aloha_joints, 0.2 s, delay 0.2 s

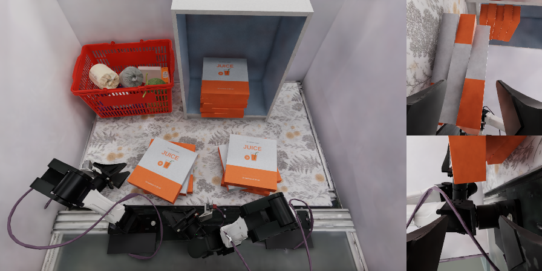R joints 107 116 44 52 66 108, 12 153 89, 77 62 -14, -11 -9 -99, 68. L joints 63 104 37 -62 79 38, 204 351 89, 83 -54 -14, 12 -7 99, 68. Camera -168 29 962, 52 -1 -86, -3 -100 0
[1.097, 1.813, 0.640, -1.091, 1.377, 0.668, 0.80, 1.861, 2.023, 0.763, 0.905, 1.156, 1.894, 0.80]

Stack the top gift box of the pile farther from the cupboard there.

[1.078, 1.694, 0.577, -1.067, 1.276, 0.582, 1.00, 1.774, 1.942, 0.598, 1.035, 1.099, 1.842, 1.00]
